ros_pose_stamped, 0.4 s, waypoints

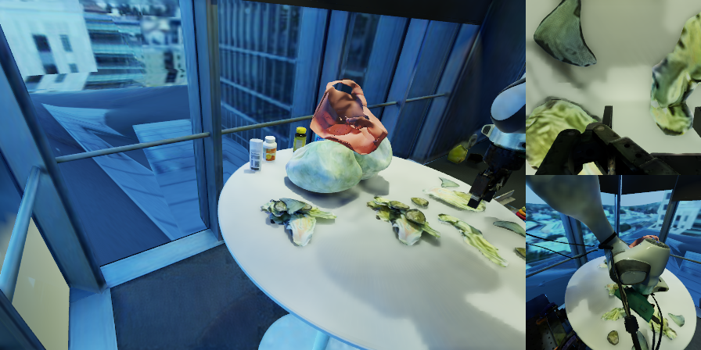R 477 -260 70, -1 3 -100, 4 100 3, 76. Camera 312 557 444, 73 -48 -48, -53 -85 5
pose: {position: {x: 0.4771, y: -0.2603, z: 0.0704}, orientation: {x: -0.018, y: -1.000, z: -0.015, w: 0.005}}
gripper: {position: 0.0760}

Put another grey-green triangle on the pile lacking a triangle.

pose: {position: {x: 0.4130, y: -0.3354, z: 0.0627}, orientation: {x: 0.059, y: -0.998, z: 0.001, w: 0.002}}
gripper: {position: 0.0753}
